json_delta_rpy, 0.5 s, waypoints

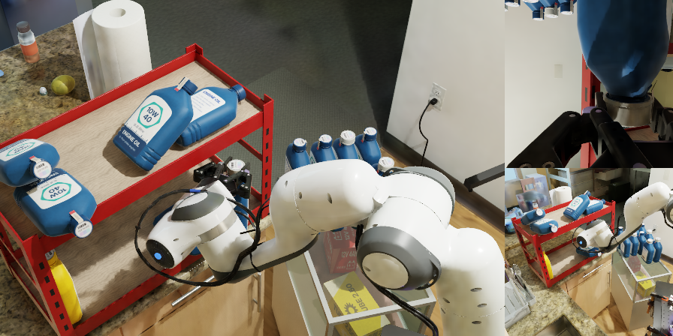R 586 -341 258, -8 -98 -21, 100 -8 -1, 41. Camera 198 617 1315, 24 -65 -72, -94 -35 0

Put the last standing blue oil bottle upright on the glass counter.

{"arm": {"position": {"x": -136.1, "y": 20.2, "z": -12.0}, "rotation": {"roll": 29.5, "pitch": -2.4, "yaw": 3.0}, "grip": 0.01}}
